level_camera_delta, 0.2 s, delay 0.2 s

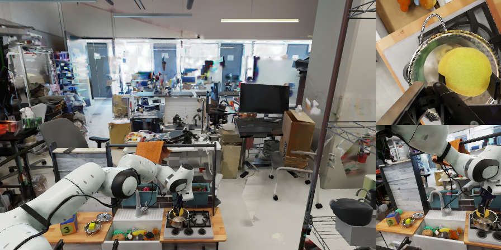R -54 884 1085, -15 98 13, 43 -5 90, 54. Camera 1099, 0 28 96, 100 0 0

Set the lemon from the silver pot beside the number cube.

R456418468498494503461
